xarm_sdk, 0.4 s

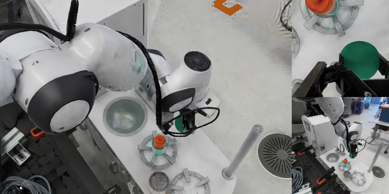R 685 5 95, -1 0 -100, 45 89 0, 56. Camera 290 -349 1124, 29 43 -86, 83 -56 0
arm.set_servo_cartesian([684.6, 5.5, 95.4, 179.9, -0.4, 153.0])
arm.set_gripper_position(540)

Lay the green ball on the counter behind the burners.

arm.set_servo_cartesian([697.0, -3.1, 51.5, 179.7, -0.3, 150.0])
arm.set_gripper_position(158)
